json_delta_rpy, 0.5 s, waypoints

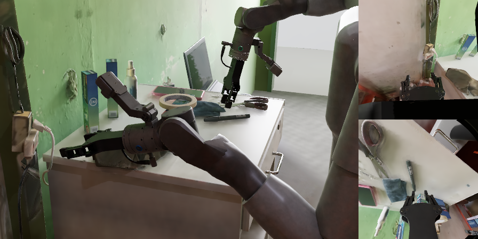R 387 -329 72, 20 12 -97, -52 86 0, 33. L 570 226 146, 94 -13 -30, -14 -99 0, 72. Camera 76 1012 572, 30 -88 -38, -94 -33 0

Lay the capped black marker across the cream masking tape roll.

{"right": {"position": {"x": 2.1, "y": -26.9, "z": -20.1}, "rotation": {"roll": 0.5, "pitch": -1.1, "yaw": 2.3}}}
